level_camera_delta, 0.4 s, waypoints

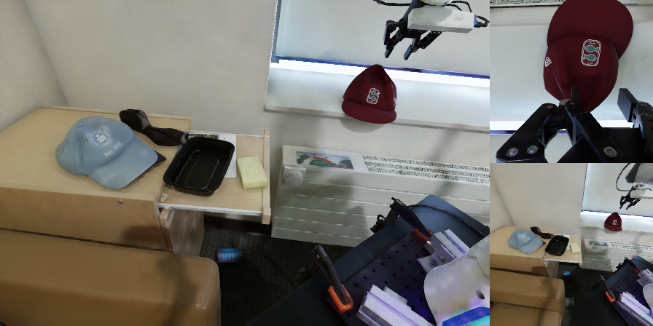R 464 213 804, 7 91 40, -99 0 17, 46. Camera 418, 3 63 78, 100 -5 0

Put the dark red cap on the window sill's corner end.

R502495508501498500501
